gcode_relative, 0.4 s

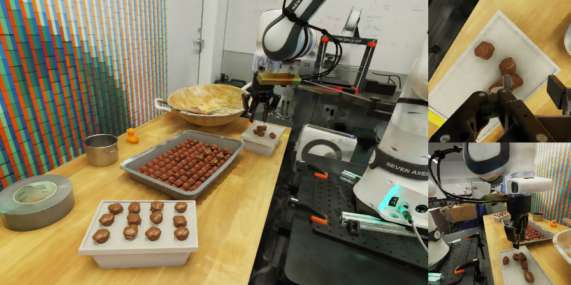R 403 -144 125, -3 -1 -100, 76 65 -3, 42. Camera 213 680 414, 35 -83 -43, -90 -43 9

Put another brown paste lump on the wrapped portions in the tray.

G91 G1 X-7.9 Y-10.2 Z-3.7 A-0.1 B0.3 C-2.4 S41.5
